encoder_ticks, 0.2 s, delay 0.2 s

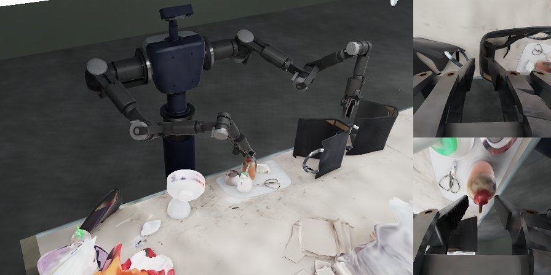R joints -31 106 49 -50 55 89 121, 463 159 126, -12 49 -86, -97 -26 -1, 48. L joints -152 -58 99 -68 -40 126 -3, 547 655 262, 5 -13 -99, 4 -99 14, 26. Camera 1723 -726 1282, -73 38 -56, 46 89 0
1697,3252,2603,1474,2671,3059,3429,48,323,1392,3175,1273,1596,3479,2018,26

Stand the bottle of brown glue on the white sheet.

1734,3225,2624,1421,2701,3125,3461,50,323,1392,3175,1273,1596,3479,2018,28
